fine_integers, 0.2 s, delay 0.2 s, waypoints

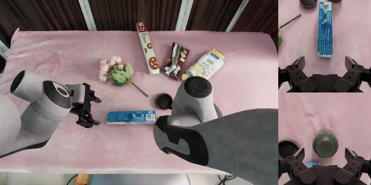R 342 -177 92, 0 0 -100, -100 0 0, 85. L 387 139 112, 0 -50 -87, -100 -1 0, 85. Camera 128 -33 872, 41 1 -91, -3 -100 -2
34225,-17741,9244,-22176,22188,6,8498,38665,13915,11161,19363,-19141,5158,8487

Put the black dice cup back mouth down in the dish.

33956,-17731,6073,-22329,22119,102,8489,38666,13915,11161,19387,-19170,5160,8471
